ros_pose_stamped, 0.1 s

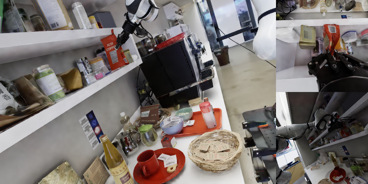R 737 -311 614, 82 6 -57, -3 100 7, 18. Camera 253 757 551, 39 -90 -20, -88 -30 -37
pose: {position: {x: 0.7373, y: -0.3111, z: 0.6138}, orientation: {x: 0.003, y: 0.886, z: 0.038, w: 0.462}}
gripper: {position: 0.0176}

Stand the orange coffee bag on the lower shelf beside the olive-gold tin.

pose: {position: {x: 0.7511, y: -0.3139, z: 0.6129}, orientation: {x: -0.002, y: 0.882, z: 0.044, w: 0.468}}
gripper: {position: 0.0000}
